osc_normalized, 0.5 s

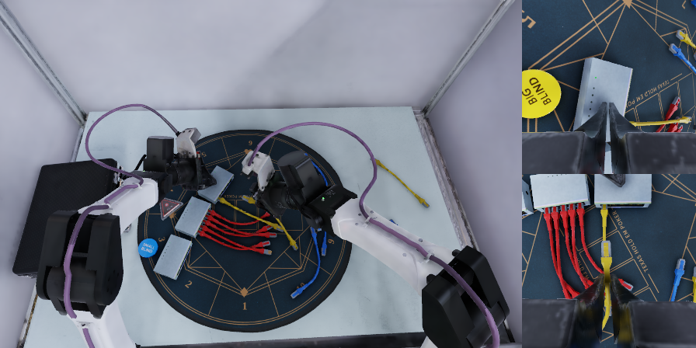R 372 38 114, 35 68 -64, 87 -49 -4, 6. L 467 169 45, 52 -56 -64, -27 -82 51, 0. Camera 63 48 837, 47 -2 -88, 0 -100 2

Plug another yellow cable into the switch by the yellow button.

[0.059, 0.100, -0.282, -0.002, 0.004, -0.007, 1.00, 0.000, 0.000, 0.000, -0.001, -0.001, -0.006, 1.00]
